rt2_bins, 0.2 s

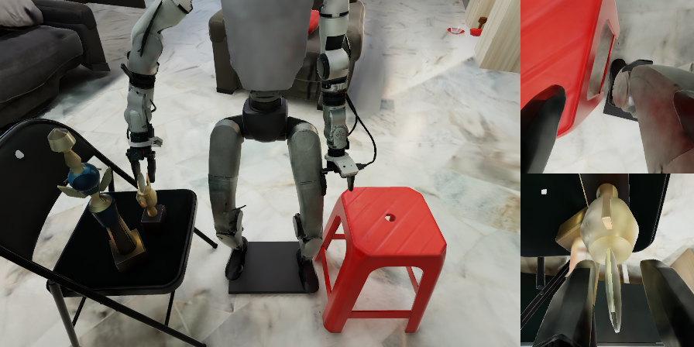R 149 -345 173, 40 -6 -92, 13 99 0, 30. L 129 212 104, 37 9 -92, 23 -97 0, 75. Camera 803 -11 798, -73 -1 -68, 0 100 -1

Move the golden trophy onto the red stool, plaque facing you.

0 128 127 130 128 128 129 255 128 128 128 128 128 128 0
